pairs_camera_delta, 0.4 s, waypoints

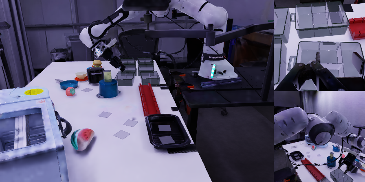R -86 -146 1503, 75 63 19, -7 36 -93, 61. Camera 534, 0 -92 -38

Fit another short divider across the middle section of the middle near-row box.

position x=-21 y=+9 z=-163 rotation rx=+1.8 ry=-0.5 rz=+16.2 grip=+1
